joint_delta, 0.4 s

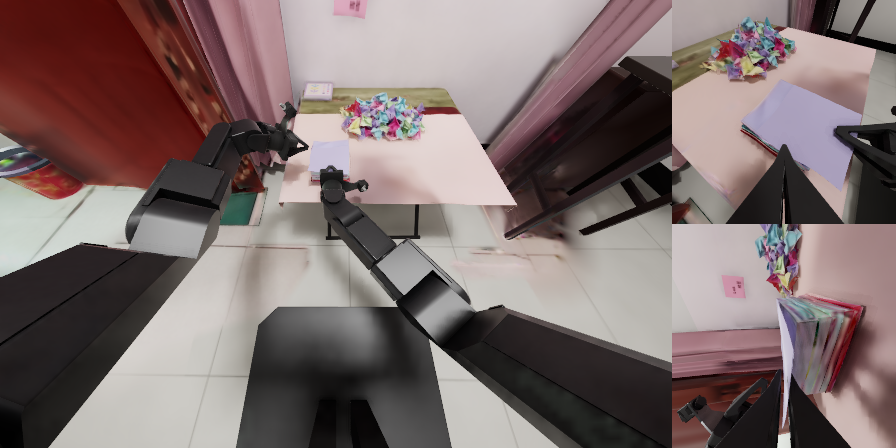R joints -24 -6 38 -67 -105 -6 -34, 677 41 89, 99 6 -14, -14 0 -99, 6. L joints 49 -16 -19 42 24 -58 -32, 737 123 124, 42 -73 -54, -86 -52 2, 0. Torso joints 200. Base. Camera 216 23 526, 50 0 -86, 0 -100 0

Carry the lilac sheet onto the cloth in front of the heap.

R487513530498467508479499 L510494496479493488522500
